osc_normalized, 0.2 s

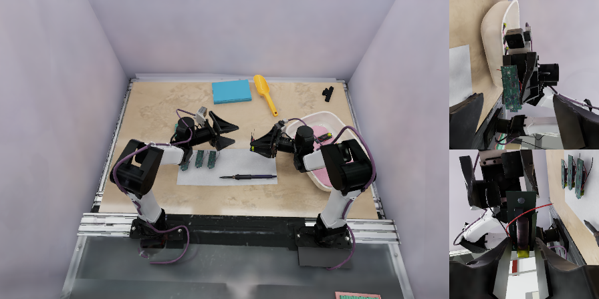R 307 -49 146, 25 96 -10, -19 -6 -98, 28. L 344 33 165, 47 -87 -16, 9 -13 99, 85. Camera -163 24 977, 47 4 -88, 5 -100 -2

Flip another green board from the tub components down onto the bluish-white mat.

[0.014, 0.005, 0.008, 0.003, -0.003, 0.003, 0.76, 0.021, -0.067, -0.076, -0.019, 0.045, -0.036, -0.94]
